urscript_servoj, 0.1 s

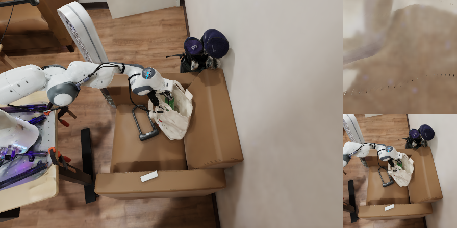R joints 13 87 -10 -45 20 151 -17, 827 118 -54, 34 8 -94, -28 96 -2, 36. Camera 646 -557 1054, 13 44 -89, 96 -28 0
servoj([0.2295, 1.5101, -0.1685, -0.7901, 0.3406, 2.6415, -0.3050])
rq_move(149)

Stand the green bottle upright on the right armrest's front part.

servoj([0.2248, 1.5250, -0.1581, -0.7607, 0.3462, 2.6192, -0.2963])
rq_move(255)
